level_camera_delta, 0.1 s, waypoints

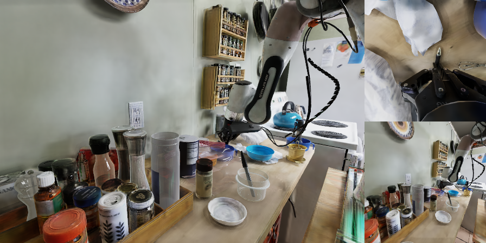R 230 316 909, -9 93 36, -96 0 -26, 10. Camera 330, 0 21 98, 100 0 0

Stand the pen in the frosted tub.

R501488499500500500490
